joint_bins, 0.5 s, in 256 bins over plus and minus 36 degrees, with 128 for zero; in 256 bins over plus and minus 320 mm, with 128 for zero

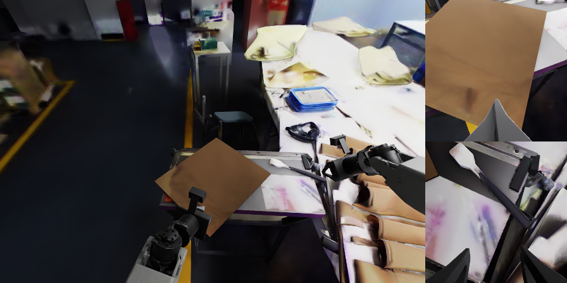R joints -27 -61 39 97 -69 -54 -7, 631 -360 144, 49 18 -85, 34 -94 0, 49. L joints -15 13 -13 -123 2 48 10, 487 95 122, 75 -34 -56, -42 -91 -1, 0. Torso joints -159. Base. Camera 157 61 742, 72 0 -69, 0 -100 0

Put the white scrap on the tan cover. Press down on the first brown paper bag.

128 128 128 128 128 128 128 140 128 128 128 128 128 128 128 0 128 138 130 128
